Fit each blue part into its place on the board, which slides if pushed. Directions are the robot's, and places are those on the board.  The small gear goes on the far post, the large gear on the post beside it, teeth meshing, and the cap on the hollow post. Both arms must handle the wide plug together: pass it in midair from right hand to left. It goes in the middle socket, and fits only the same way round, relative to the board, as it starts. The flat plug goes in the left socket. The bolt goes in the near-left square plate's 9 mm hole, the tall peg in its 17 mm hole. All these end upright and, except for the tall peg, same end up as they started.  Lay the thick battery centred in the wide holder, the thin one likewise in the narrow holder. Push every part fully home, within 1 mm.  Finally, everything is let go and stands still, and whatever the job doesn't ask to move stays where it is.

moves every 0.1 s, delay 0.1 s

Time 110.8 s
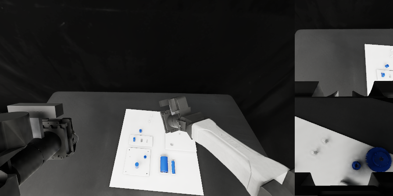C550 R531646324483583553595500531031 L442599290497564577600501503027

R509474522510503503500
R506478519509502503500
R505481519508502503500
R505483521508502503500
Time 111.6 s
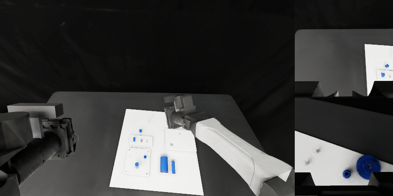C550 R534645329483579559596500528031 L442599290497564577600501503027

R503489516506501502500
R503487515506501502500
R504487514505501502500
R504488514505501502500
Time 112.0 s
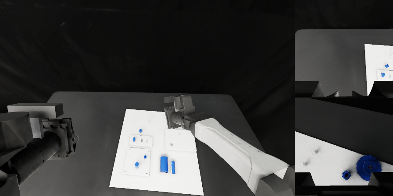C550 R534645330483579559596500528031 L442599290497564577600501503027

R504487514505501502500
R503488512505501502500
R500489510504500501500
R498490508503500501500
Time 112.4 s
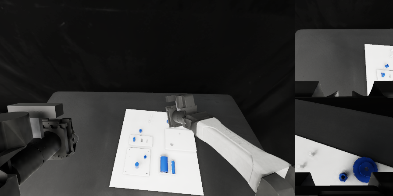C550 R536645331483578561597500526031 L442599290497564577600501503027

R497491506
R498493505
R499497502
R499498501
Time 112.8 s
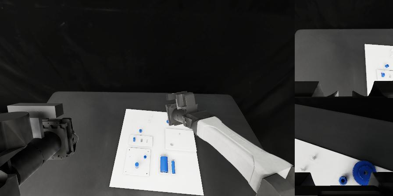C550 R536643333483576562597500526031 L442599290497564577600501503027

hold
hold
hold
hold
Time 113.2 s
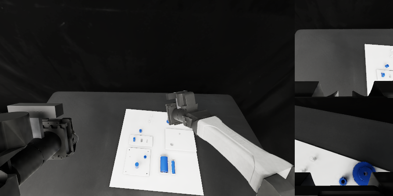C550 R535642333483576563597500526031 L442599290497564577600501503027

hold
R498507501
R496512504
R496516505500499500500
R497513505
R498510504
R498508504
